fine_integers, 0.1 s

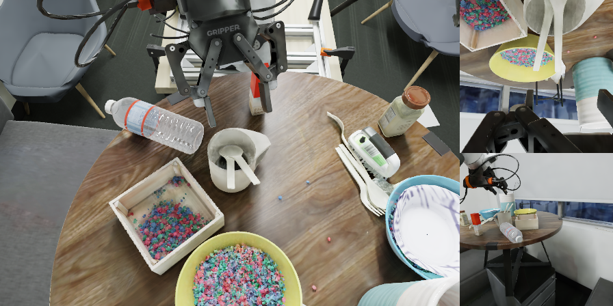R 506 -42 210, 67 22 -70, -31 95 0, 70. Camera 727 -50 535, -45 -1 -89, -2 100 0
50641,-4195,21031,-3724,23287,1527,6988

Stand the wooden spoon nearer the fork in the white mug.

50453,-4514,22332,-3546,23707,1435,8817
